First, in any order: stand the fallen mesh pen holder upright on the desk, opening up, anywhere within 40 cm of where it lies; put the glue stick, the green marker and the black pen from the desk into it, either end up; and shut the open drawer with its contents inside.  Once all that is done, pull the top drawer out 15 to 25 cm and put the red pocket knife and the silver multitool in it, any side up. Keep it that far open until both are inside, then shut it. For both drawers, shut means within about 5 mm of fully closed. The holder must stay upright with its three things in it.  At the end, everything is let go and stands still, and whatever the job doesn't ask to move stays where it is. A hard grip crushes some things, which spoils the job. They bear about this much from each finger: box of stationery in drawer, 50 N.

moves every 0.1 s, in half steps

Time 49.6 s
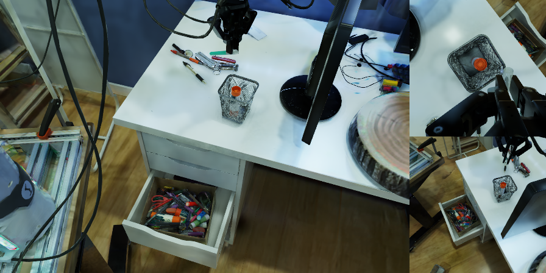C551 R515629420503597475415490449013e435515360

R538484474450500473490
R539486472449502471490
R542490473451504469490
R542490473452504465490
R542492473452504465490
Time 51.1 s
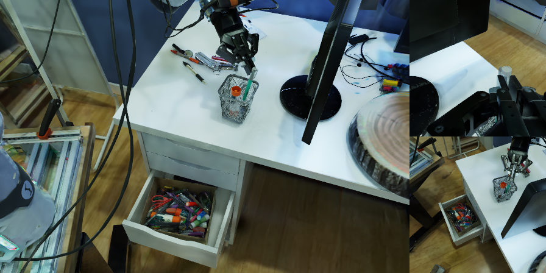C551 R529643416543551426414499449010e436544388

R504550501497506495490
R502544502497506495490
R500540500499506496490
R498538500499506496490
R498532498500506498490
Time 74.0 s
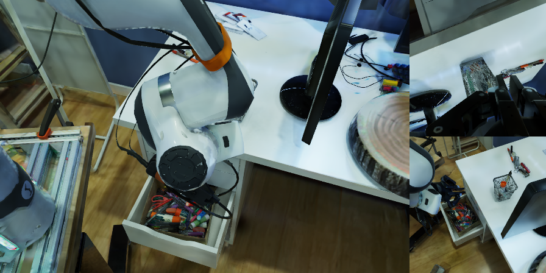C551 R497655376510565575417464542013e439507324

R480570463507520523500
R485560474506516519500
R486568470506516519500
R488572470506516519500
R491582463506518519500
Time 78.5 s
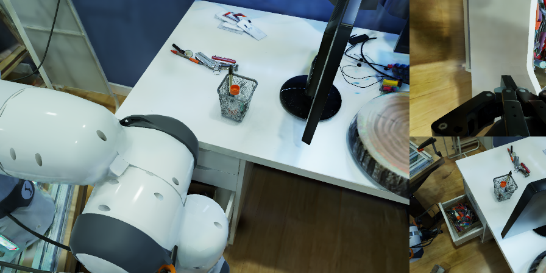C551 R477758332513574566525433570000e476594300

R496540529502510510500
R496538529502508510500
R496538529502508510500
R495532527502508510500
R493528526502506508500
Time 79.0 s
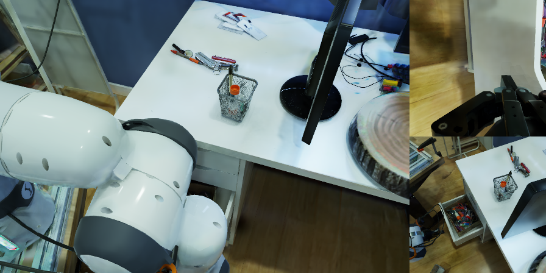C551 R478761333513575565528434570000e476597301

R493522524504506507500
R492520522503504505500
R492518522503504505500
R492518522503504505500
R492516520503504505500
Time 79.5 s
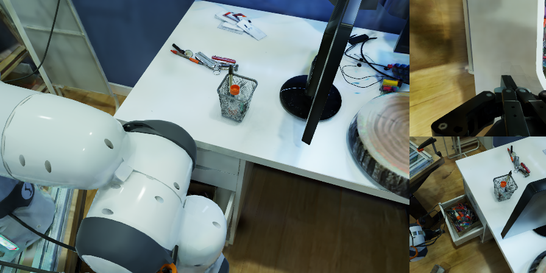C551 R477763335513575565530434569000e476598301

R495512513
R497506505
hold
R501496496
R501494496
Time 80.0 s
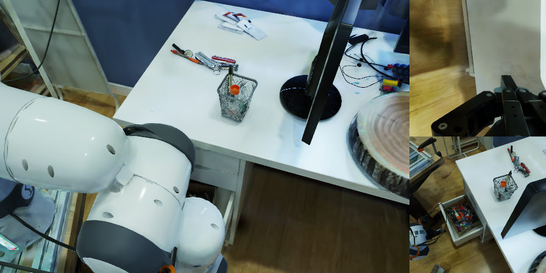C551 R477764336513574566532434568000e475600302

R500494498
R500494500
R500494502
R498496502
R498496502
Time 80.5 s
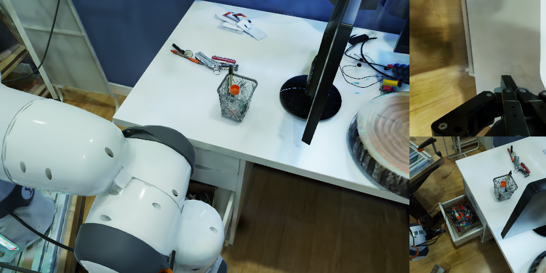C551 R477764336513574566532434568000e475600301

R498496500
R498496500
R498496500
R498496500
R498496500
R498496500
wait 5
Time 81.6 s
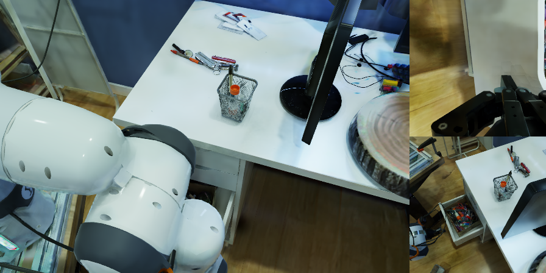C551 R477764336513574566532434568000e475600301

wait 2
R508502521
R517502544
R524502571
R531504586
R530508580
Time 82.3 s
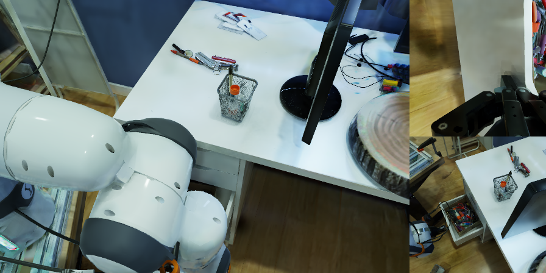C551 R479763344511574566531434569000e476599304

R536508589
R538508600
R538508598e508512570
R541508604e507514576
R542512606
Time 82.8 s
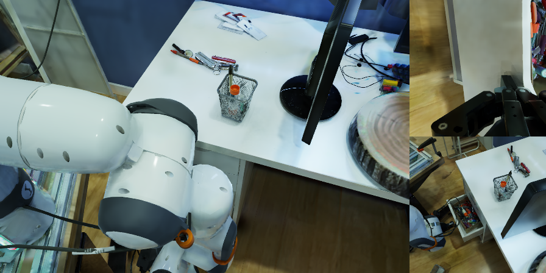C551 R483762357511575565531435569000e478599312

R538512600
R541512602
R541514604
R540516596502506498500e494524573
R540518598502506498500e491526579
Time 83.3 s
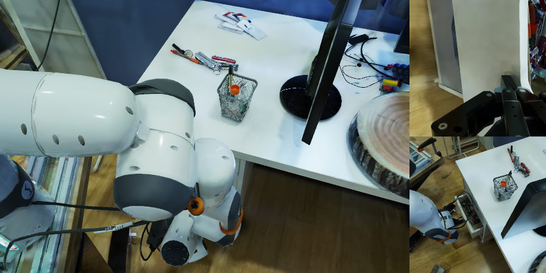C551 R489762375510575566530435570000e479600323

R540518596
R537518595
R531518571502506498500
R527518562502506498500e486524554
R525520552502506498500e486524552
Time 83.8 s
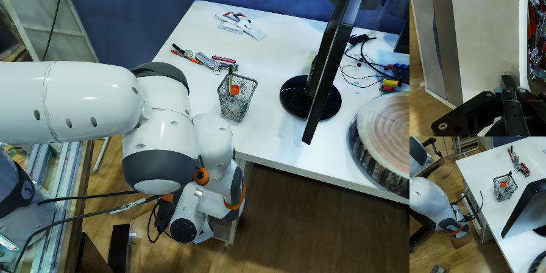C551 R493761388510575565530435570000e478600334

R523520544502506498500
R519520535502506498500
R518520531502506498500
R518520527502506498500
R518520527502506498500e484520542
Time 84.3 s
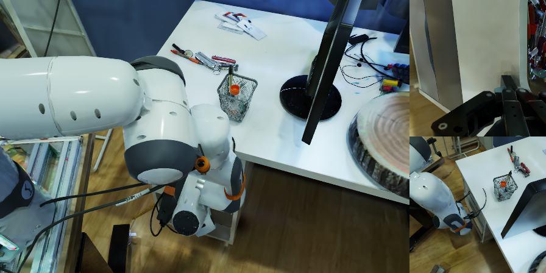C551 R494761393511575566530435570000e477601338

R518520529502506500500e483520546
R518520531
R519518535
R519516533504504497500
R517514525503506495500
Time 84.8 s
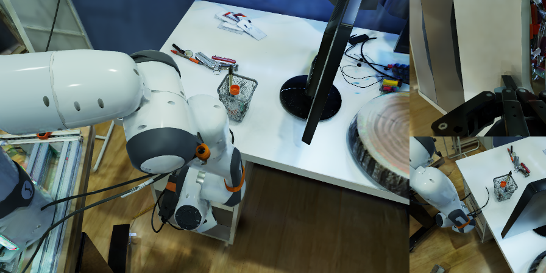C551 R495762395510576564531436571000e476601343

R516514519504506497500
R516514519505506495500
R516514519505504495500
R516514519505504495500e488518521
R516512519505502495500e490516520
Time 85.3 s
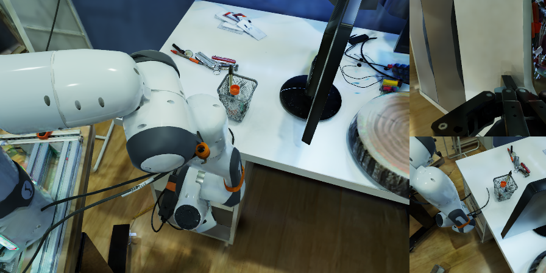C551 R495763395511576564531436570000e476602343

R514510520505502495500
R512506520505502497500
R512502520505502497500
R510500520506502499500
R510498520506502499500
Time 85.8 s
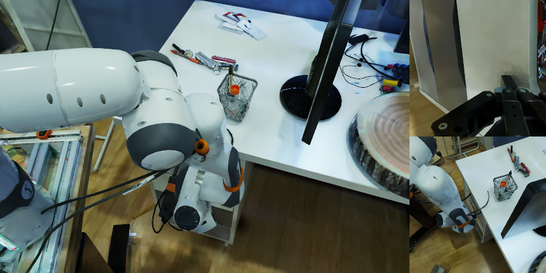C551 R496764395511576564531436571000e475603345

R510498520506502499500
R510496520506502499500
R499490494506502499500
R487484466506502499500
R480480451506502499500
R462458432511500496520
R445434417517496495520e530438435
R439410429527494491540e532428424
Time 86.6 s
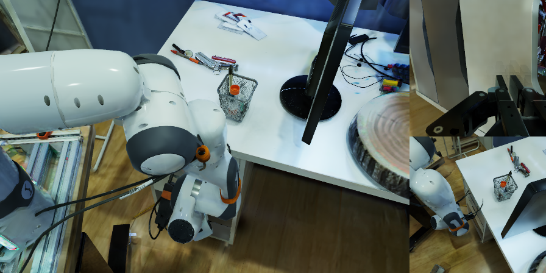C551 R493763391513572568529431566012e476602342

R436394445531492490533
R435380468536488489540
R433372483541486490539
R442364493544484487540
R449360500546484487535
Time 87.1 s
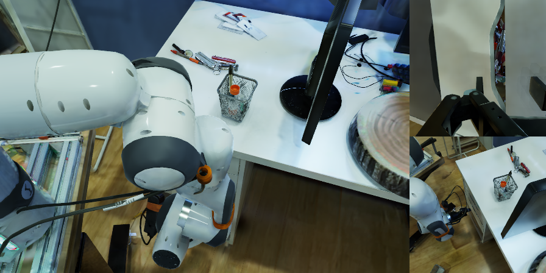C551 R485747388514552584520415549059e480594331

R462358505546484485529
R474356511546484485520
R483356516548484484510
R489358516548484484500
R487396507533490489500
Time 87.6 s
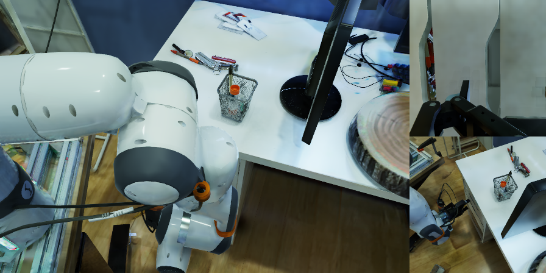C551 R484722394508519598507402519088e481590323

R485434495517494493500
R481462487507496496500
R479472488
R481476485
R483478485
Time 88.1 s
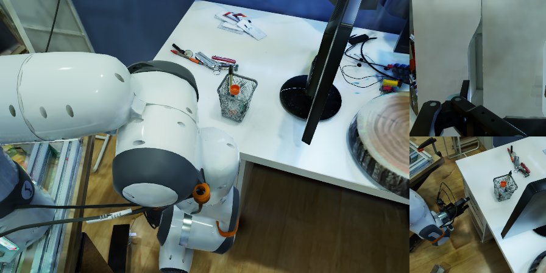C551 R483718395506514599505401514088e481589321

R487480486
R494484489
R497488495
R500494500
hold
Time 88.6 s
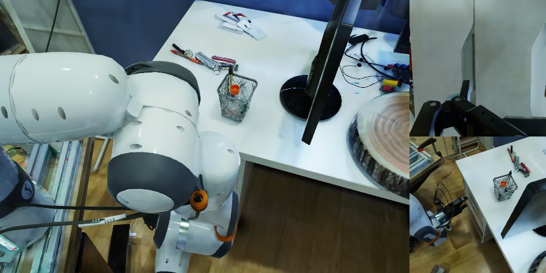C551 R482715393507513599504401513088e481587318

R499504504
R499506504
R498508502
R498508500
R498508500
R498508500
R498508500
R498508500
R500508500
R500508498
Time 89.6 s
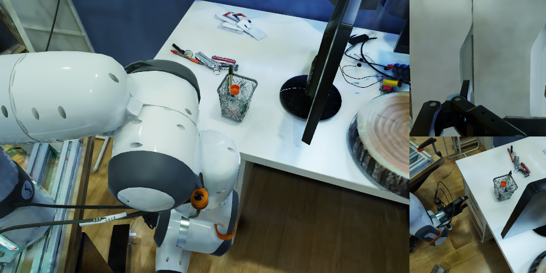C551 R482714394506513599504401513088e481586319

R502506498
R502506498
R504504497
R502504500
hold
hold
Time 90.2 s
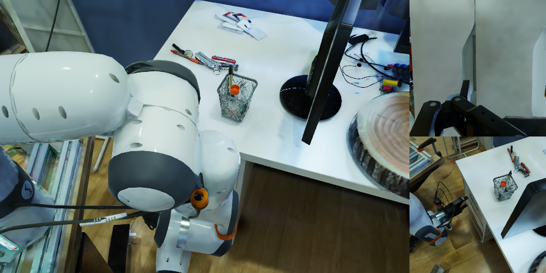C551 R482715393506514599504401513088e481587319

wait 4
R510496518
R515494536
R516494538
R517496544
R516498542
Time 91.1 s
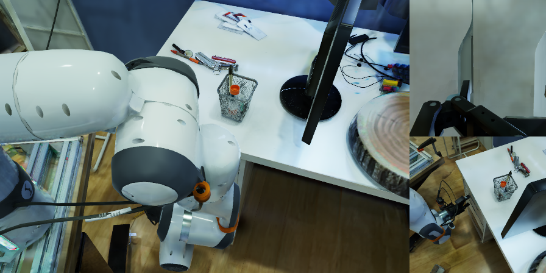C551 R483715398505513599503401513088e481587321

R514498530
R515500524
R514502520498506502500
R514508518498506502500
R511514516498506502500
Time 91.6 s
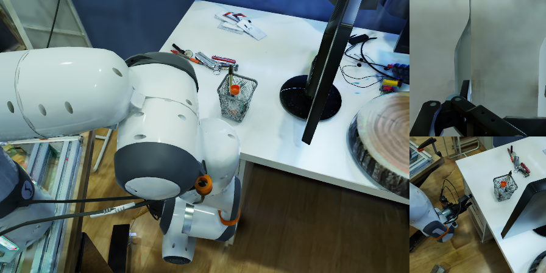C551 R484715402505513599503401513088e481587323

R509512513
R509508515508504500500
R509504516516504497500
R512498520524504495500
R511494522527502495500
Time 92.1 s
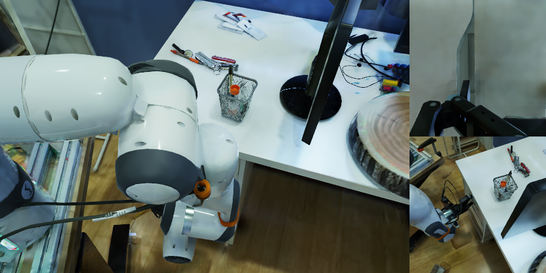C551 R485716404506509599502400509088e480591324

R507494517523502493500
R508494511516502497500
R507494505512502498500e495522495
R507496503508502498500
R507496503506502499500
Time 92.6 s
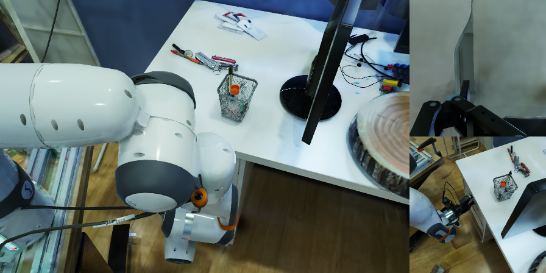C551 R486716405507502600501400502088e480596323

R504496501
R504496501
R504496501
R504496501
R502496500
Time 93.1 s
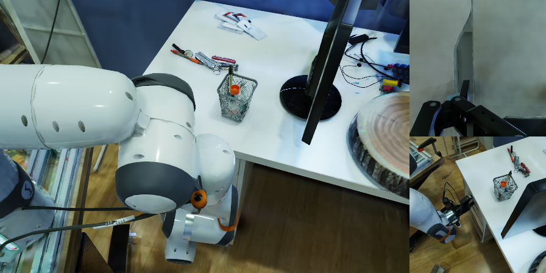C551 R486716406507501600501400501088e479597323

hold
hold
hold
R500496500500500500460
R500496500500500500460
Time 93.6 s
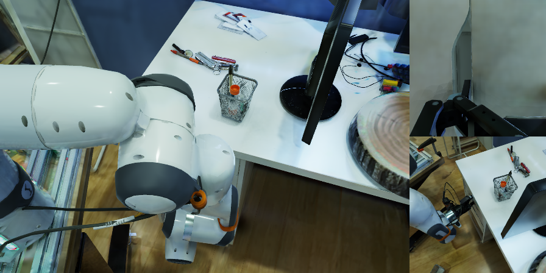C551 R486715406507499600500400499083e479597323

R500500498500500500460
R498504498498500500460
R498504498498500500460
R498504498498500500460
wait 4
R495504485
R490504471
R481504445
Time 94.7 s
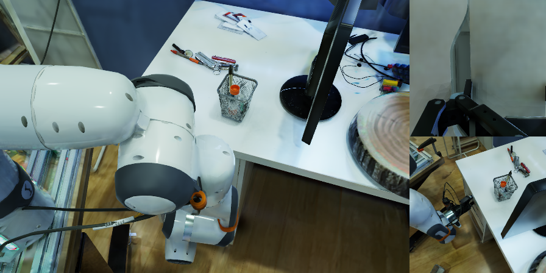C551 R486715406507499600500400499082e479597323

R471502416
R469502408
R465502397
R464502393
R466502403
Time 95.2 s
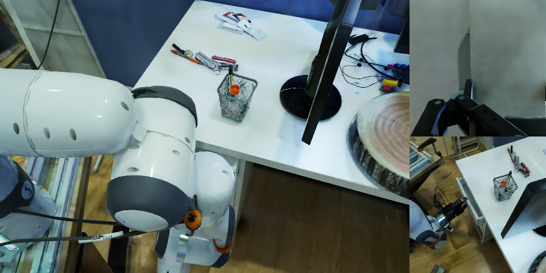C551 R482715391507499600500400499082e479597316

R466502401
R466504401
R469504408
R469504408
R471504414
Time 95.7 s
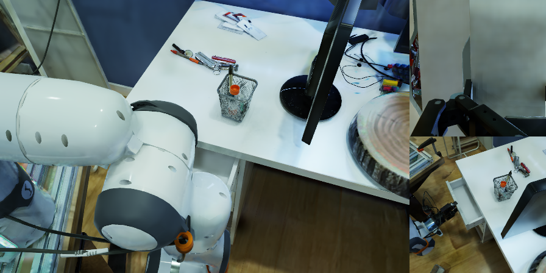C551 R477715376507499600500400499082e478597309

R472504422
R476504433
R480504443
R482504453
R486504458e493500477
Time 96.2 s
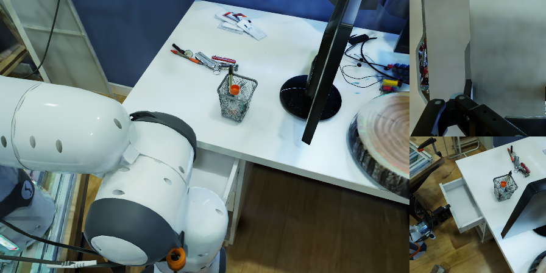C551 R474715367508499600500400499082e477597305

R487504464e493500477
R487504464
R487504466
R487504468
R488504472
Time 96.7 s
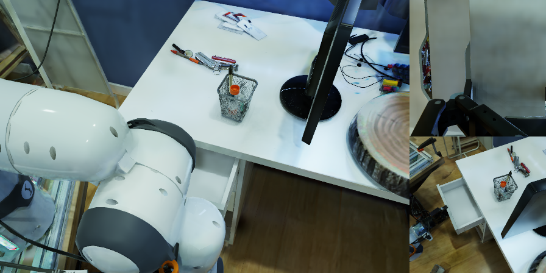C551 R472715363508499600500400499082e476597302

R491504475
R492504481
R493504483
R493504483
R493504483
R493504485
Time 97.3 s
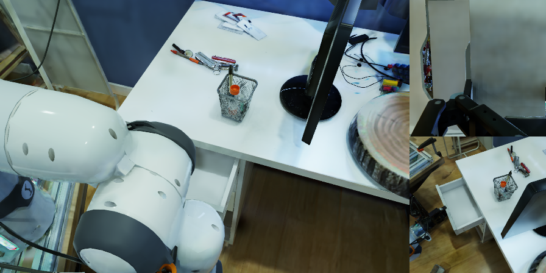C551 R472715361508499600500400499082e476597301

R494504489
R497504495
R498504500
R498504502
R498504502
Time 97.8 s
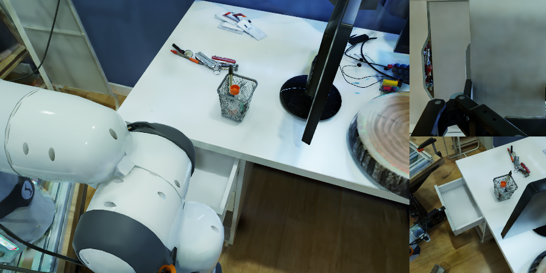C551 R471715360508499600500400499082e476597301

R498506498488498502514
R497508495479498506507
R494508489464498511507
R495502485450500516500
R496488480442500518500
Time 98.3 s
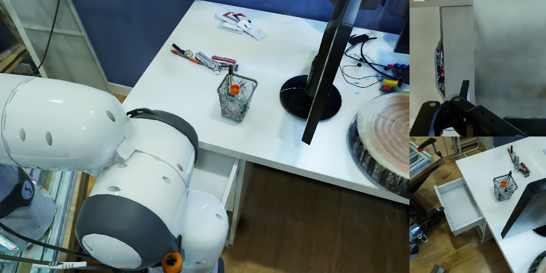C551 R470716357506512599504401512088e478590304

R493474475438502518500
R491446463438502518500
R487418456440502518500
R493378483459490510495
R502344518478476500495e458296565
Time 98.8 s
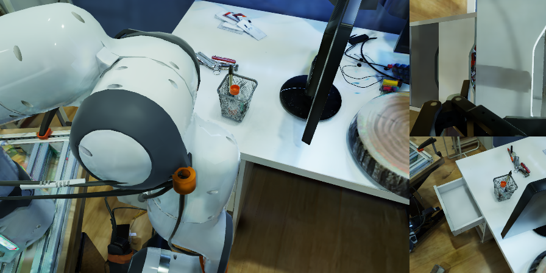C551 R468710348498544590510411544085e479565315

R505328546491462496492e442304565
R501366547495470497495
R499368547497468495495
R493366548498464492495
R491352549498456492495
